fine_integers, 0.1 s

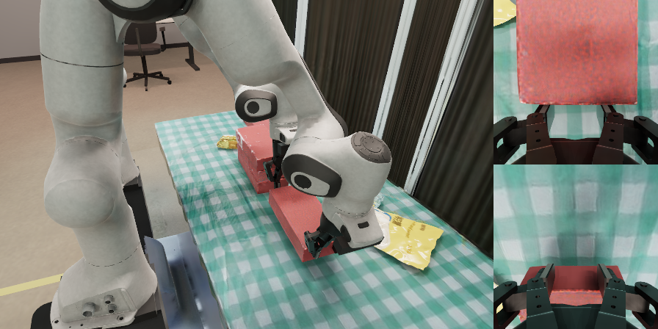R 459 -363 83, 4 23 -97, -100 6 -2, 45. L 482 -109 88, -1 -21 -98, -100 6 0, 45. Camera 98 -792 654, 30 79 -53, 94 -35 0
45872,-36314,8323,-20210,21437,2151,4496,48233,-10876,8760,20410,-21731,2231,4548

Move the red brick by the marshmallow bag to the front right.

44772,-34800,8415,-20063,21506,2664,4509,46116,-12908,8950,20424,-21824,1960,4546
